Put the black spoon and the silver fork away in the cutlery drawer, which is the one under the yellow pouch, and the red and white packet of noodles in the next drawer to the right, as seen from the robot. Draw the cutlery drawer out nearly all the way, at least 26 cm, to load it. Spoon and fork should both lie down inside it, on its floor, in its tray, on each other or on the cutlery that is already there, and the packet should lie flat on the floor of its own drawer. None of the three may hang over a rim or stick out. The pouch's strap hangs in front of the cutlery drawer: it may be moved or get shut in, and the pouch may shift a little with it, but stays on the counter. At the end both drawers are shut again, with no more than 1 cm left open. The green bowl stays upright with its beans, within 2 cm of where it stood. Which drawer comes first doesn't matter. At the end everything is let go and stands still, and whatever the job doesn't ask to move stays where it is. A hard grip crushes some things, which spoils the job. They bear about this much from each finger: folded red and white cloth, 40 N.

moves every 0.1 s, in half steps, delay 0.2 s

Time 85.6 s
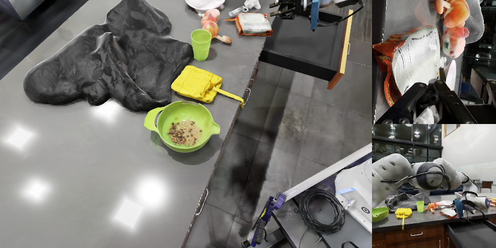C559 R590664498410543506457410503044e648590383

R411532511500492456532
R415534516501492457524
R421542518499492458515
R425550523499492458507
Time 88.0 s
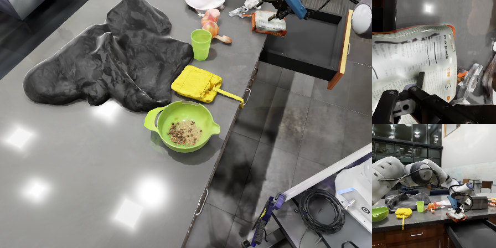C559 R590678508438576518427435520084e633590382

R506512478
R504512482
R502512486
R500512490
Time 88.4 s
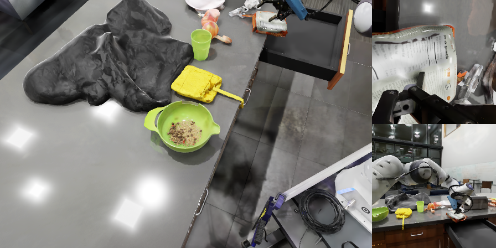C559 R591678506437576518427435521084e633588381

R500512493
R499512496
R499512496
R499512496
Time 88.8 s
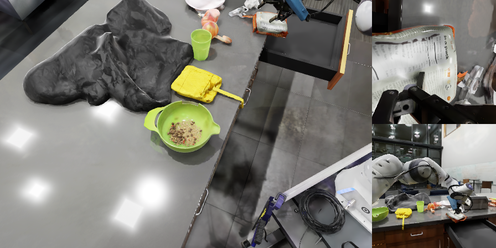C559 R591678505437576518427435521084e633587381

R499496496
R498482497
R509460496500500503500
R521438495500498507500
R554438490503496520500
R581442485507494532500
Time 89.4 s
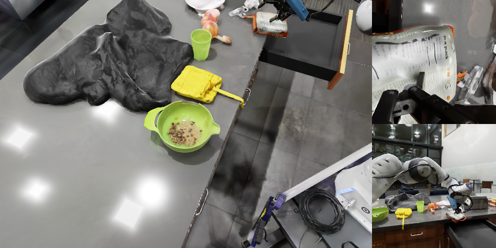C559 R592677505438576519427435521084e634586380

R607456480508492541500
R616464479510490547500
R612466480511490549500
R604466483512490550500
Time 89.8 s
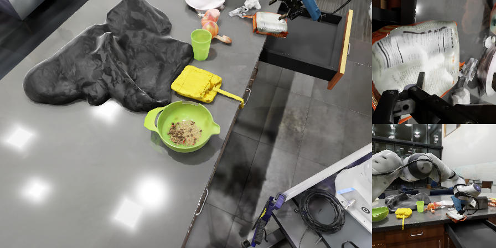C559 R606673503427565519437424518084e642583380

R590484488515490554500
R580508493516490558500
R554542502517492560500
R536566511517494560500
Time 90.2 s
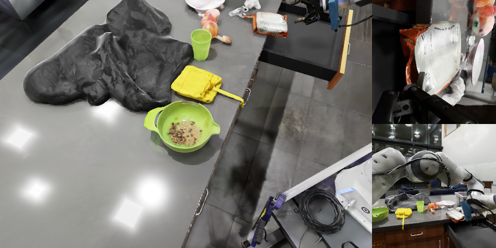C559 R622672497413545519457411512084e656587381

R515570521516496555500
R505564526517498550500
R482542533514498539500
R464520539513496530500
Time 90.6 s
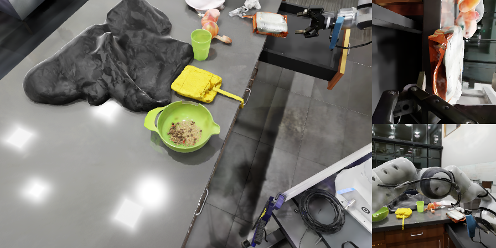C559 R626685495404520521481402507084e665600385

R445498543511496519500
R433484544508496511500
R434478542508498507500
R438482541505498504500
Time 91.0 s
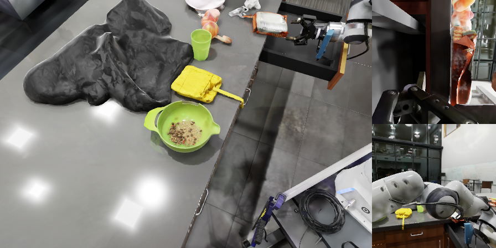C559 R618691497403508521492400504084e666612388

R450486540
R459490538
R479490533
R495490531
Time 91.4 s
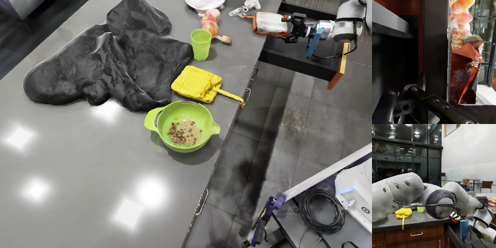C559 R608690499402508519493400502084e663613389

R506490528
R511488529
R510488527
R510488527
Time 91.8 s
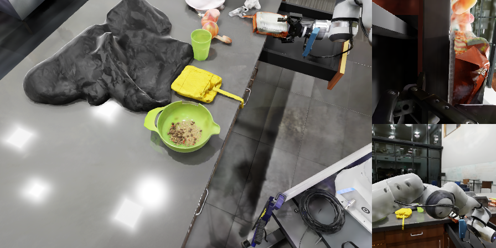C559 R606690499402508519492400502084e661614389

R511486524
R508484521
R507482517
R506484511
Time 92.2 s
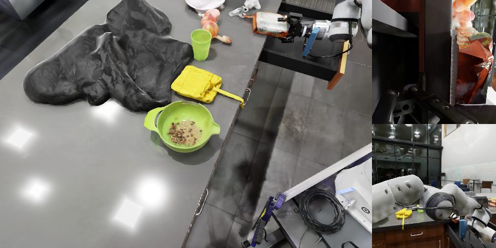C559 R607690501402507520493400503084e661616389

R504490505
R499496498
R498500494
R498500494
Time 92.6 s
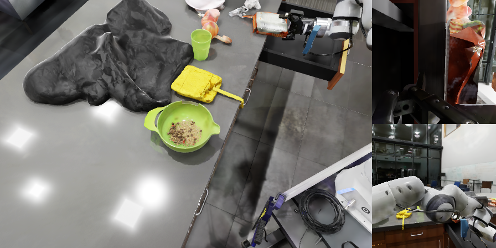C559 R608688503402506521494400502084e662617389

R498500494
R498500494
R498500494
R498500494
R498500494
R499500496
R499500496
R499502496
R500502497
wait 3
R500500497502500499460
R502500499502500499460
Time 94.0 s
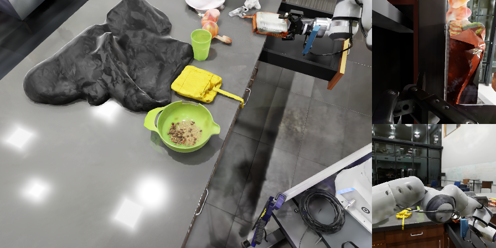C559 R607689503402506520494400502084e662618389

R502500499502500499460
R502498499502500499460
R502498499502500499460
R502498499502500499460
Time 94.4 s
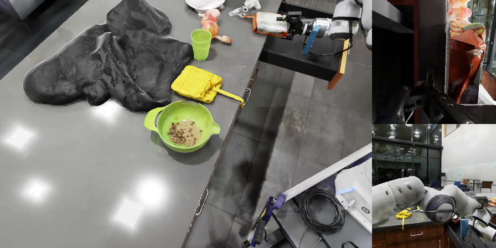C559 R607689503402506520494400502055e662618389

R502498499500500500460
R502500499499502498463
R503506500499502498467
R503506500499502498467
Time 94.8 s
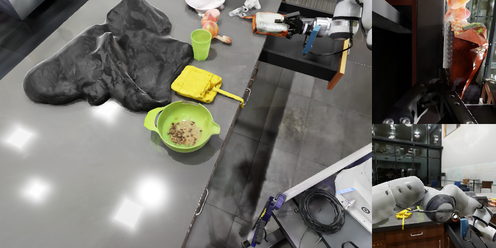C559 R607688503402506519494400501034e662617389

R501506502499502498467
R501506502
R501506502
R501506502
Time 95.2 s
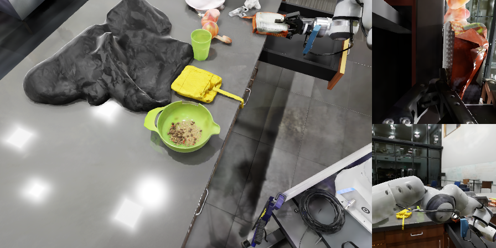C559 R607688502402506519494400501034e662617389

R500506503
R501494502
R504484502
R506466501
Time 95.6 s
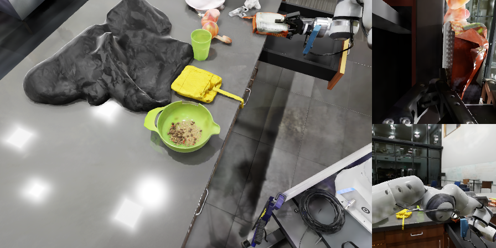C559 R607688502402506520494400501034e662616389

R507448500
R507428500
R506412498
R503424498
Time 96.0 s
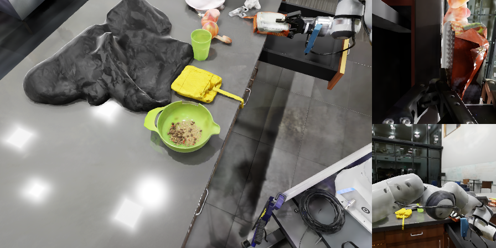C559 R609685502402508521492400502034e662613389

R499444496
R495462496
R493474498
R493476500
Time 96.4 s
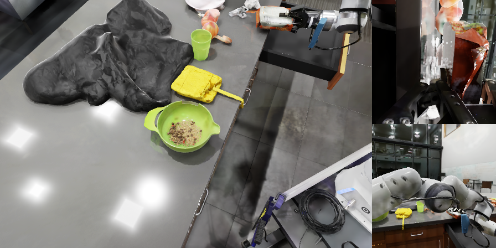C559 R610679502403509521491400501034e662607388

R495476504
R495474504
R495476504
R494482502
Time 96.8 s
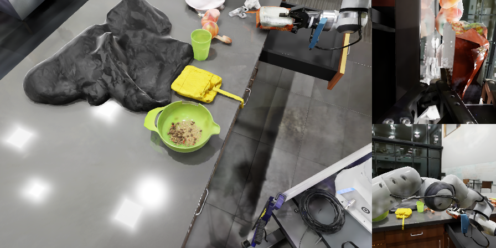C559 R610678502403509521492400501034e662606388

R497488500
R500496500
hold
hold
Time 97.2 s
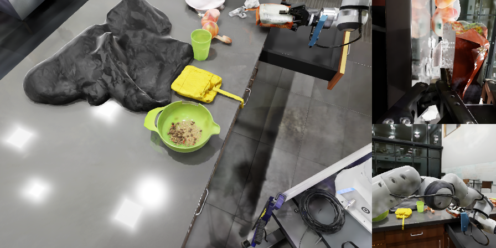C559 R609676502402508520493400502034e662605387

hold
hold
R498504501
R498504501
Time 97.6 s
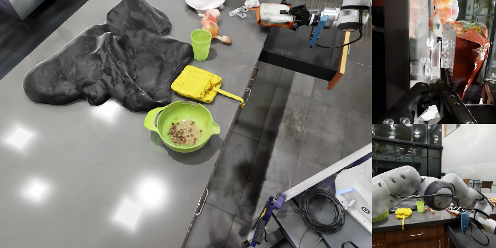C559 R609676502402507520494400502034e663605387

R498504501
R498504501
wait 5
R534498499500510497490
R566496496498520494490
R606494489498530491490
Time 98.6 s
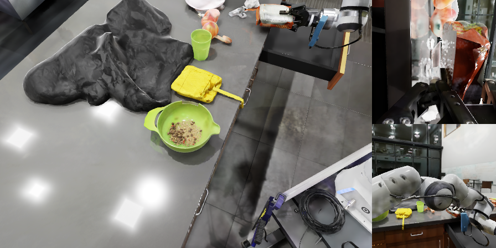C559 R609676502402506521494400502033e664605387

R632492480497538485490
R640488471495542484490
R640486464493544480490
R629500469488548477490
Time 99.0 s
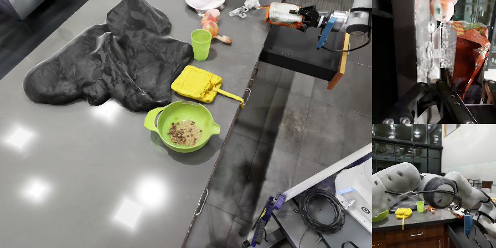C559 R626676503407507536494400504033e668599384

R621516475484552472490
R597540490479556468490
R577556500475556466490
R547580510471552464490
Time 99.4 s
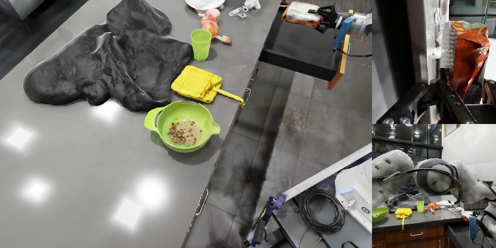C559 R647677504420517557487402512033e670589380

R527598517469550465490
R499600516475538469490
R481596511479526475490
R478584507486516481490
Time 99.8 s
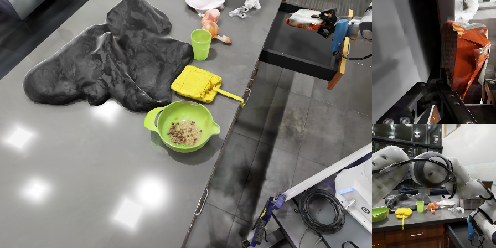C559 R653689509440535572481406529033e665586380

R486574511491510484490
R494562512495508486490
R500552513496506488490
R506538511497506490490
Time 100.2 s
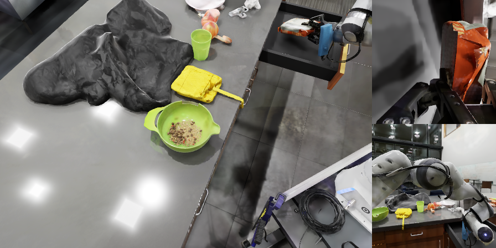C559 R647699509446541573479409536033e660590382

R508524507499504488490
R511514504499504488490
R511510502499502488490
R510508500497502490490
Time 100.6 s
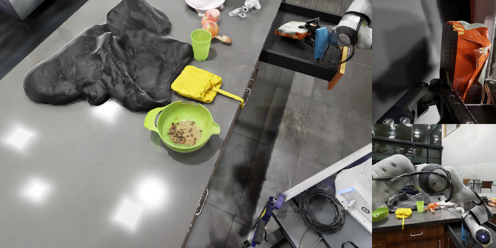C559 R646703511447542574479409536033e660593384

R509510498497502490490
R506508498498502491490
R503506498498500494490
hold
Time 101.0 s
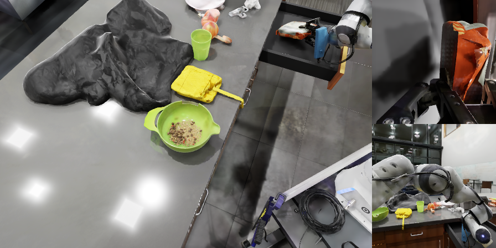C559 R647703511449544574476410537033e659593384

R503502498
R505502496
R503502498
R502502496
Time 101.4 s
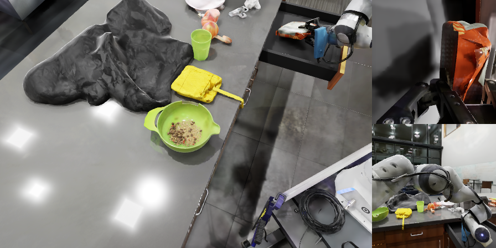C559 R647703511450544574475410537033e659593384

R502504496
R499504496
R499502496
R499502496
R499502496
R499502496
R499502496
R499502496
R504518489490500493540
R508534484478500487540
